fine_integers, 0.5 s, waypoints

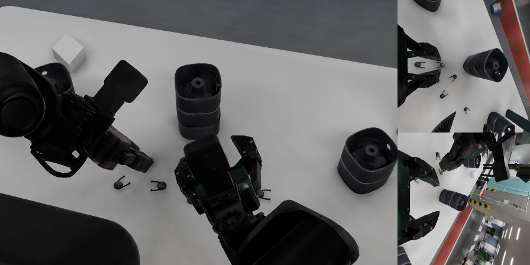R 513 -41 125, 83 35 -44, 49 -82 28, 72. L 518 89 43, 43 -26 -87, -52 -85 0, 26. Camera -13 -144 951, 55 13 -83, 23 -97 0
51260,-4134,12484,-24685,-9158,-16315,7220,51798,8918,4286,27962,-7896,7478,2607

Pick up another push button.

38179,-8317,10766,-21384,-15627,-19061,3796,51801,8949,4270,27963,-7900,7474,2701
